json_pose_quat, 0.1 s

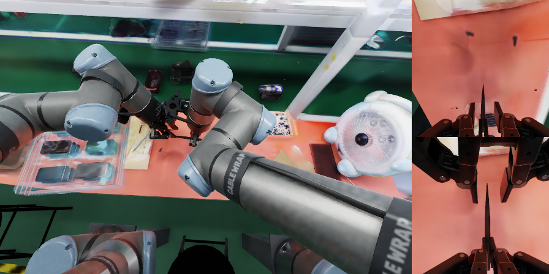R 374 43 112, 2 20 -98, 100 -9 0, 6. L 381 114 136, -4 -38 -93, 100 -10 0, 30. Camera 110 -25 673, 43 4 -90, 6 -100 -2
{"right": {"position": [0.374, 0.043, 0.112], "rotation": [0.069, -0.736, -0.669, -0.074], "gripper": 0.006}, "left": {"position": [0.381, 0.114, 0.136], "rotation": [0.129, 0.726, 0.660, -0.143], "gripper": 0.030}}

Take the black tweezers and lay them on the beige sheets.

{"right": {"gripper": 0.000}, "left": {"position": [0.380, 0.102, 0.106], "rotation": [0.129, 0.726, 0.661, -0.144]}}
